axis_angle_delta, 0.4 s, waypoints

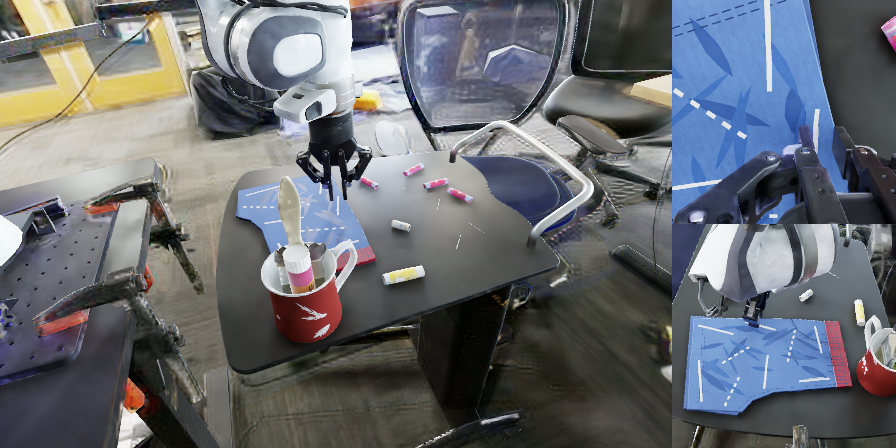R 502 133 28, 0 0 -100, 95 -31 0, 19. Camera 355 -441 414, 18 77 -61, 95 -30 -9

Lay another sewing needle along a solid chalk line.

position: 11.0 -9.0 3.0; rotation: 0.00 0.01 1.00 16.5; gripper: 2.8
